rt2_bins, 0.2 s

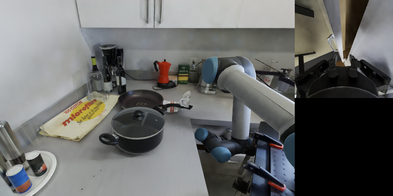R 264 -314 234, -55 -62 -56, 46 -78 43, 45. Camera 276 529 921, 55 -70 -45, -79 -62 0

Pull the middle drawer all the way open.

0 134 133 127 136 124 131 105
